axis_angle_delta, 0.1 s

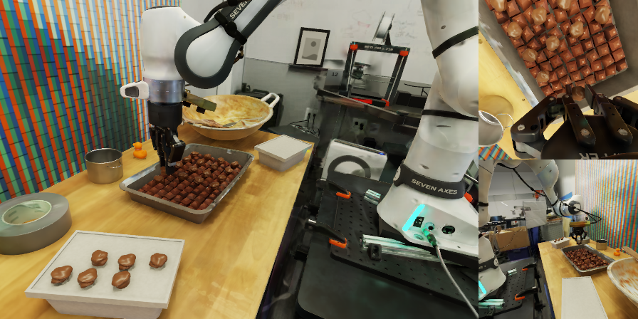R 572 202 96, -2 0 -100, -92 40 2, 23. Camera 194 665 417, 34 -83 -44, -90 -42 11

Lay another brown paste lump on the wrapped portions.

position: 0.6 -3.6 -3.6; rotation: 0.03 -0.96 0.29 1.4; gripper: 2.3
